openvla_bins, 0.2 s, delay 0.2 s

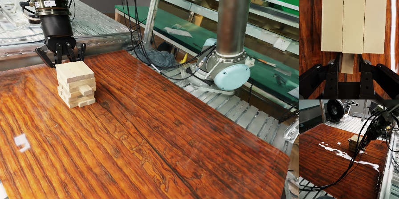R -248 -76 533, 7 92 38, -70 31 -64, 36. Camera 371, 21 -77 -60

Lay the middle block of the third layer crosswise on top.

124 125 132 131 130 135 103
